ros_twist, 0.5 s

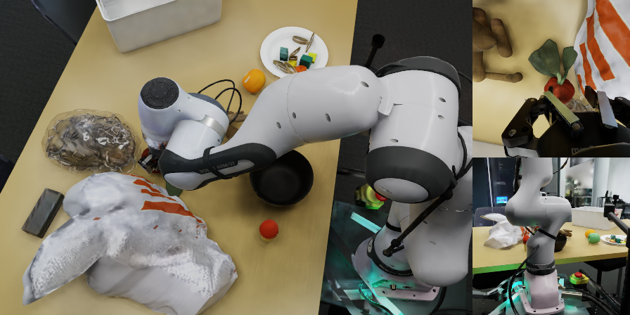R 610 -55 123, 17 -6 -98, 43 90 1, 57. Camera 297 360 1074, 13 -44 -89, -96 -26 -1

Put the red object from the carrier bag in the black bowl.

twist: {linear: {x: 0.000, y: 0.000, z: 0.000}, angular: {x: 0.00, y: 0.01, z: 0.00}}
gripper: {position: 0.057}
